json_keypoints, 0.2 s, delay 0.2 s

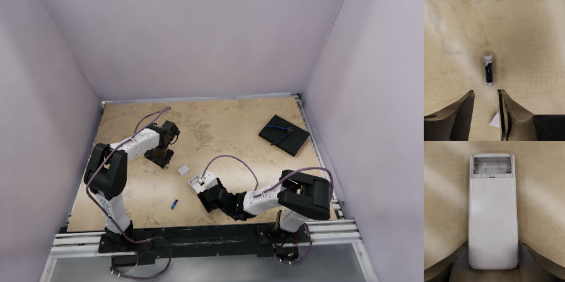R 165 -20 19, 62 51 -59, 63 -77 0, 54. L 317 174 44, 14 30 -94, 87 -49 -3, 31. Camera -182 -33 945, 56 -1 -83, -5 -100 -2
{"right": {"points": [90.3, -80.7, 90.1, 141.9, 8.7, 18.7, 188.4, -48.4, 18.9]}, "left": {"points": [300.2, 138.3, 157.1, 339.2, 161.7, 43.1, 294.8, 186.9, 44.5]}}

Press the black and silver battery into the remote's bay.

{"right": {"points": [87.5, -83.7, 87.4, 148.5, -11.0, 12.0, 170.4, -36.9, 12.3]}, "left": {"points": [301.6, 140.7, 162.3, 343.9, 165.4, 49.8, 298.7, 189.0, 49.5]}}
